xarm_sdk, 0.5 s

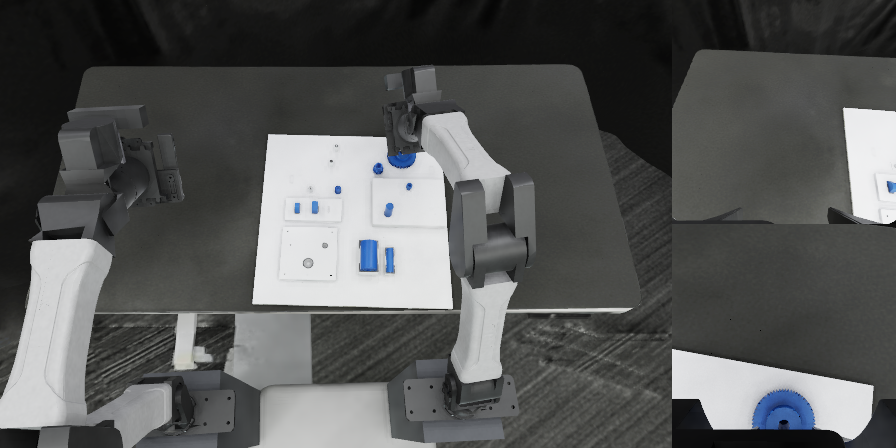R 493 -200 43, 51 4 -86, 10 -100 1, 46. L 339 249 225, 74 0 -67, 1 -100 1, 74. Camera -39 -22 909, 39 -2 -92, -5 -100 1
right.set_servo_cartesian([493.3, -199.8, 43.3, 179.3, -31.1, 6.0])
right.set_gripper_position(523)
left.set_servo_cartesian([339.4, 249.0, 224.8, 179.2, -47.8, 1.1])
left.set_gripper_position(844)

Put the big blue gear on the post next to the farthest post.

right.set_servo_cartesian([498.5, -197.0, 31.8, 179.1, -29.8, 6.1])
right.set_gripper_position(528)
left.set_servo_cartesian([339.4, 249.1, 224.8, 179.3, -47.7, 1.1])
